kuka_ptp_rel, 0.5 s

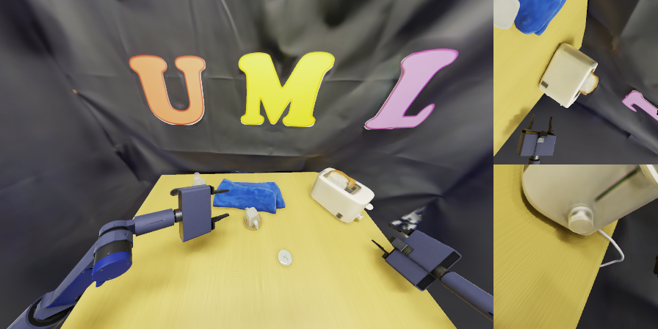R joints -84 48 124 -126 56 35 -55, 606 -535 98, 89 8 -45, 40 -60 69, 82. L joints 12 79 -47 -107 -36 53 -117, 653 77 235, 53 -77 -37, 58 0 82, 82. Base. Camera 359 -1 650, 78 0 -63, 0 -100 0

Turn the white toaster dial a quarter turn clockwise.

R: PTP_REL {A1 2.34, A2 -0.37, A3 -2.14, A4 2.08, A5 -0.82, A6 -0.54, A7 -0.18}
R: GRIP(82.0)
L: GRIP(82.0)
